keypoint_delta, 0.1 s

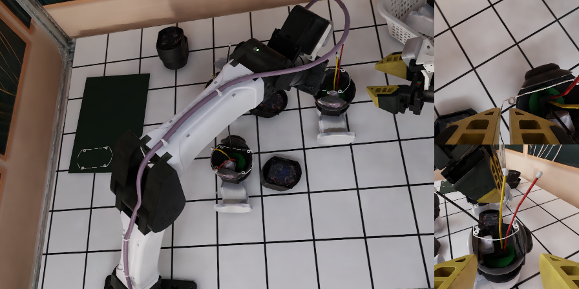R 160 726 414, -89 20 41, 42 4 91, 48. L 35 731 453, 28 83 48, 86 1 -51, 4. Camera 877, -19 91 38, 98 20 0

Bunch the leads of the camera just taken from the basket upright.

R500499502498501495502499504 L503499497500498503508498498
